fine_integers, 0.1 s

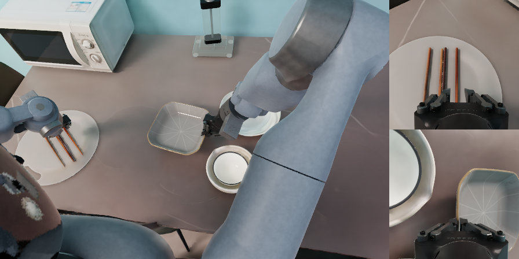R 489 -115 67, 15 50 -85, 25 82 52, 4. L 503 405 72, 36 37 -85, 71 -71 0, 27. Camera 9 -211 858, 53 13 -84, 7 -99 -11
48928,-11538,6659,4298,29153,8222,438,50309,40458,7201,-26224,-10838,-7320,2749

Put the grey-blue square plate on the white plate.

49218,-11394,8350,4352,29064,8349,0,50313,40463,7202,-26227,-10834,-7320,2830
